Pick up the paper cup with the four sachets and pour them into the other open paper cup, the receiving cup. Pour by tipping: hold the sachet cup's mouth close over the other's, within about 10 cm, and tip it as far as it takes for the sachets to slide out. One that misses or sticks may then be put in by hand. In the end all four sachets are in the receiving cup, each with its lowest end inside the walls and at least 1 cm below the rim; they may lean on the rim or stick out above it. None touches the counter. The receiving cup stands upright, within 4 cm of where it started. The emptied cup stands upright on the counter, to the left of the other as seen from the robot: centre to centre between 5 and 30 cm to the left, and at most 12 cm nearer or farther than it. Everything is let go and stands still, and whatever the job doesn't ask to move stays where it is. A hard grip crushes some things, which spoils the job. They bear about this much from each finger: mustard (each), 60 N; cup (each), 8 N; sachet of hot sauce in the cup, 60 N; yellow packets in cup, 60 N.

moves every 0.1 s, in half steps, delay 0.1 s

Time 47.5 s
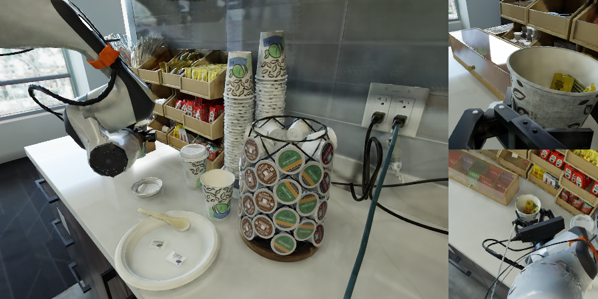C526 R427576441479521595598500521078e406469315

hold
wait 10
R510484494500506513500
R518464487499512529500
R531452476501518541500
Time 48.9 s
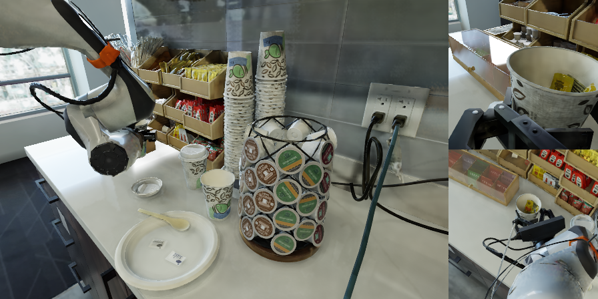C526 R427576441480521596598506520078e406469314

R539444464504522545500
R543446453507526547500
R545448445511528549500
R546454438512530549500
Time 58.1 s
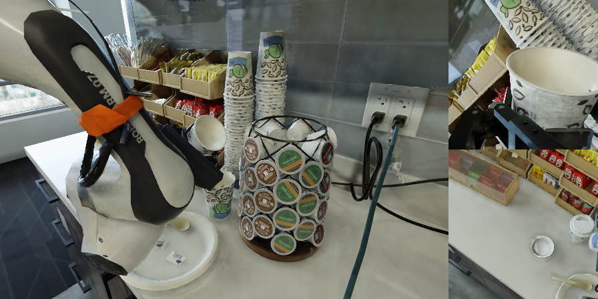C526 R489560393533483593571569487078e419466298

hold
hold
R504498502
hold
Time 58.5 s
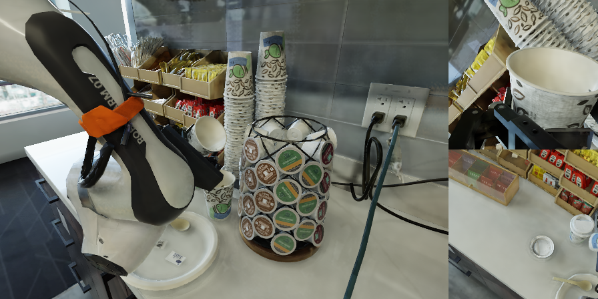C526 R489561393533483593571569487078e419467298

hold
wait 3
R489504503489500490500
R477508509479502480500
R467510512469502468500
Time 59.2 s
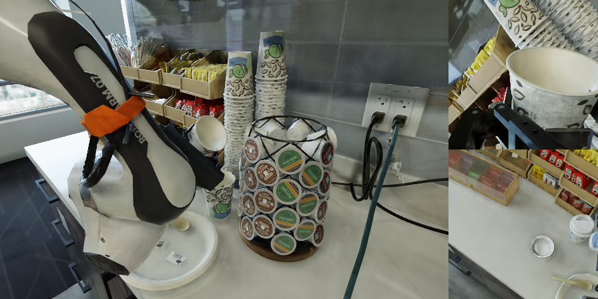C526 R489562393533485593572568485078e418466298

R456506515463502463500
R447502515461500459500
R442500512461500457500
R436502509461498457500
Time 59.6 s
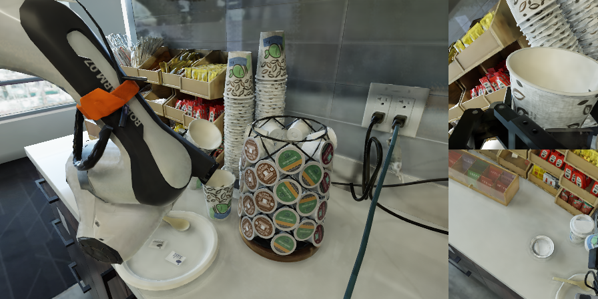C526 R485565396531496595583550475078e415464298

R433506508461498457500
R431512507461498457500
R431516507463498458500
R428524508463496458500
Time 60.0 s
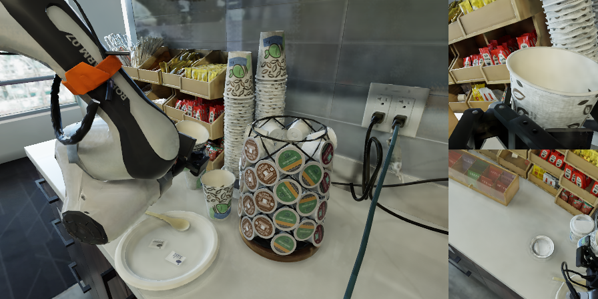C526 R477567399528508596592528471078e410462296

R426532508463496458500
R430550508468496463500
R434564506473498465500
R444566503478498473500
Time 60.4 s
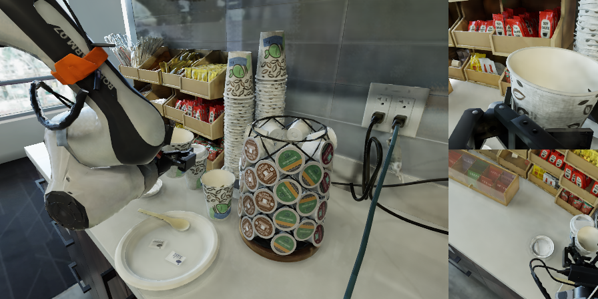C526 R468573402526518595596506473078e407462297

R462580500483500480500
R476586499487502486500
R487582500492504489500
R492572503496504491500
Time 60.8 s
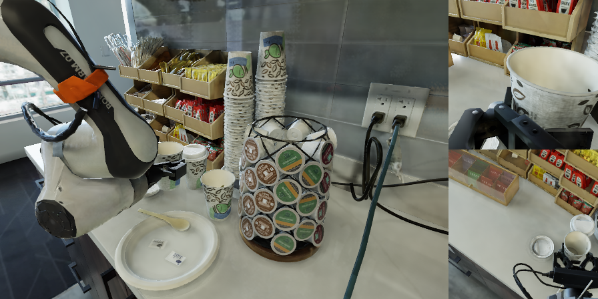C526 R463585402526522594597498474078e410464302

R495560506497504492500
R499548506498504495500
R499538506498504495500
R502524505498504495500
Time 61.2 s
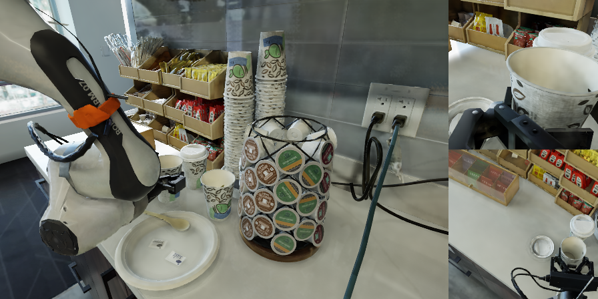C526 R462592402526523594597497474078e414467306

R502518505501504494500
R503516504501504494500
R502518501501504494500
R503514499499504493500
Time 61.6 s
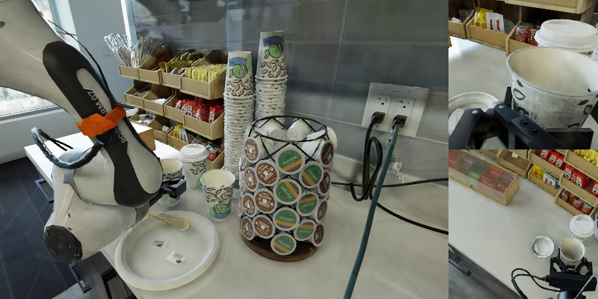C526 R462595402525523594597498475078e416470309

R503514499499506493500
R504514500499506493500
R504512500498506495500e515508501
R503510499500504496500e513506500
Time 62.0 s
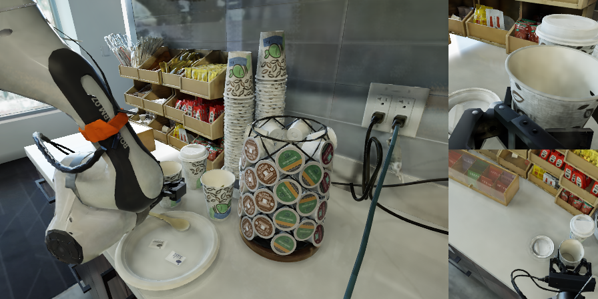C526 R462597402525523594597497475078e417471310

R503506499500504496500
R504504497500504496500
R500502500501504494500
R500500500501504494500
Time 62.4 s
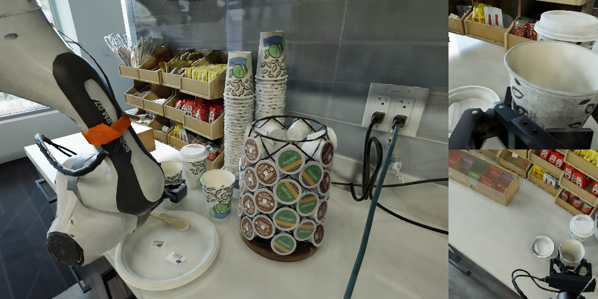C526 R462598402526523594597497474078e418471310

R500500500500504496500
hold
hold
hold
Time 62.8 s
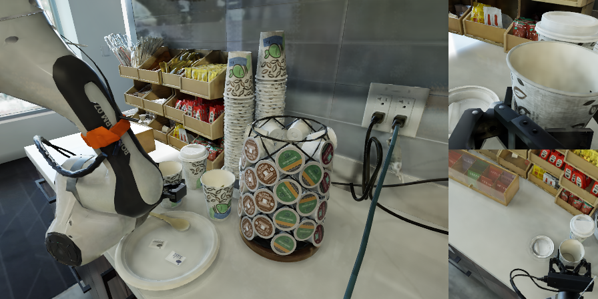C526 R462598403527522594596495473078e418472310

R500500496
R497500496
R497500496
hold
hold
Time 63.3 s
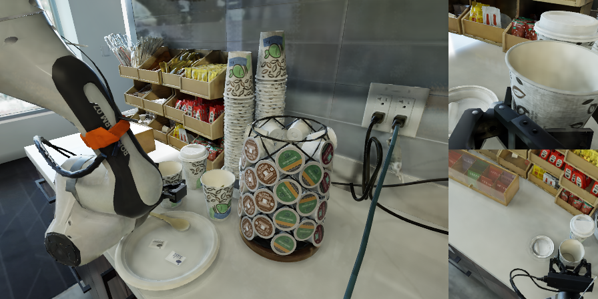C526 R462598402528523593596495473078e418472310

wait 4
R500498500500500500510
R500498500500500500510
R500498500500500500507
hold
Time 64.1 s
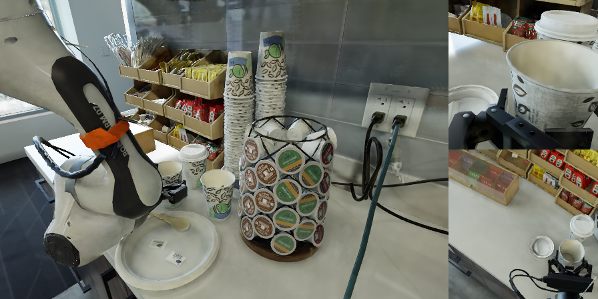C526 R462598402528522593596495473088e418471310

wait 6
R493490471
R484484444
R478480425
R477446418
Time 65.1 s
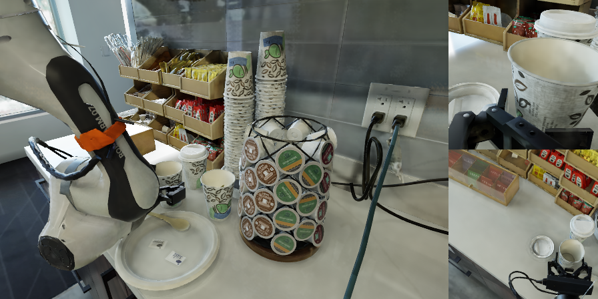C526 R461598398529523593596496471088e416469307

R475414419
R477380436
R477358449
R480348460
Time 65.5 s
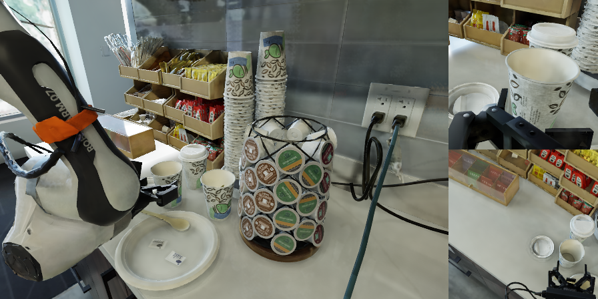C526 R459586389530522593595494471088e407462296

R479344466498496504500
R480388474498496504500
R478432482498494504500
R479474489497494505500
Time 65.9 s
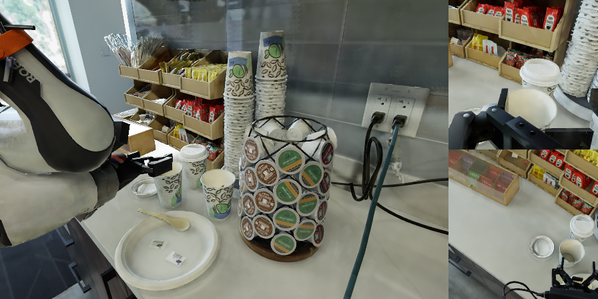C526 R459566385531520593595492470088e393456282

R481502497496494507500
R486510502496494507500
R488510505496494507500
R493508505497494505500
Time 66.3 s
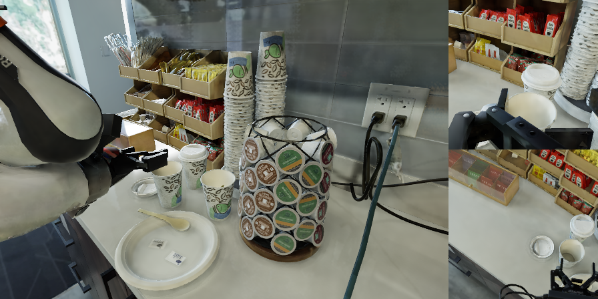C526 R457566384529521593596494471088e390455279

R497504505
R502502505
R504500505
R507500504
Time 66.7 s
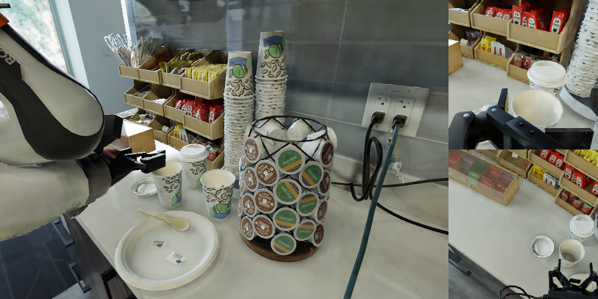C526 R456567384527522594596495473088e390455279

R508500502
R506502501
R504502502
hold
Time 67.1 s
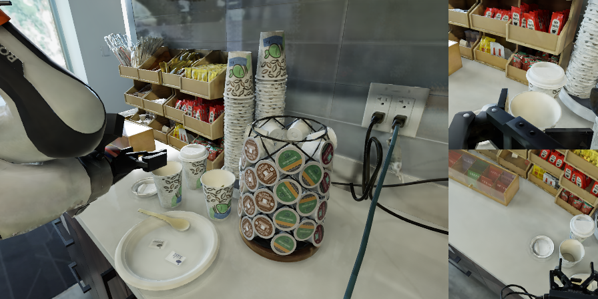C526 R457566384527522594596495473088e390455279

hold
hold
hold
hold
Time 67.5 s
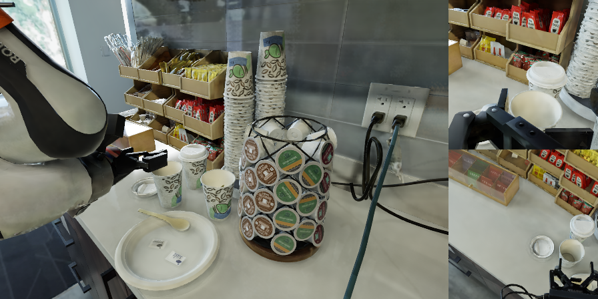C526 R457567385527522594596495473088e390455279

hold
hold
hold
hold
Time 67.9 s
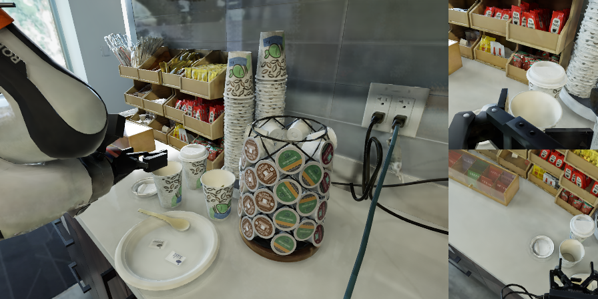C526 R457567385527522594596495473088e390455279

hold
hold
hold
hold
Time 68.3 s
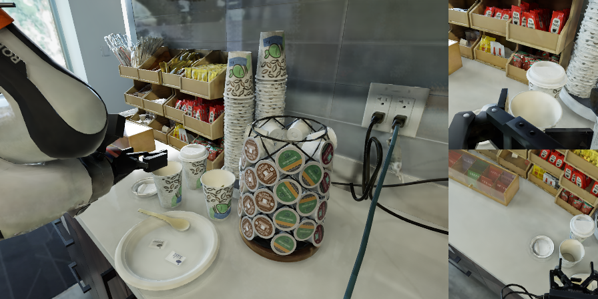C526 R457567385527522594596495473088e390455279

hold
hold
hold
hold
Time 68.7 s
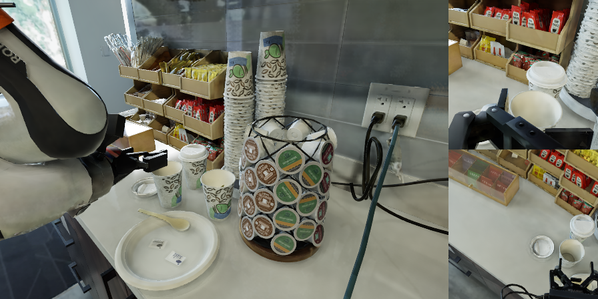C526 R457567385527522594596495473088e390455279

done
